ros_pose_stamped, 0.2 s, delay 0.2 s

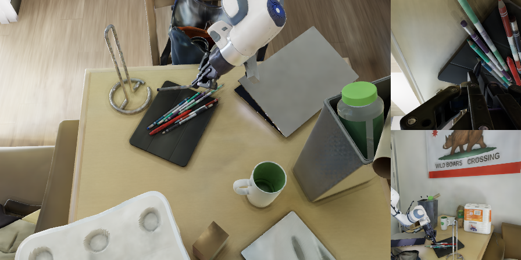R 662 29 72, 11 -55 -83, 98 19 1, 7. Camera 1281 112 974, -45 -6 -89, -14 99 0
pose: {position: {x: 0.6621, y: 0.0293, z: 0.0717}, orientation: {x: 0.609, y: 0.737, z: -0.183, w: 0.227}}
gripper: {position: 0.0075}

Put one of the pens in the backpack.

pose: {position: {x: 0.5822, y: 0.0371, z: 0.1260}, orientation: {x: 0.618, y: 0.749, z: -0.191, w: 0.147}}
gripper: {position: 0.0000}
